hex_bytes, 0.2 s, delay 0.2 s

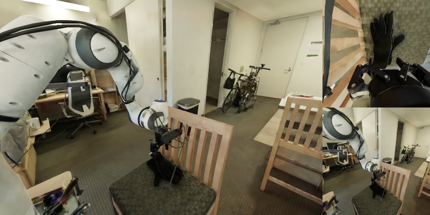R -15 548 666, 0 100 -1, -75 0 -67, 88. Camera 658, -1 34 94, 100 3 0

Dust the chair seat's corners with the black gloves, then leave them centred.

80E7F78E1800800800000
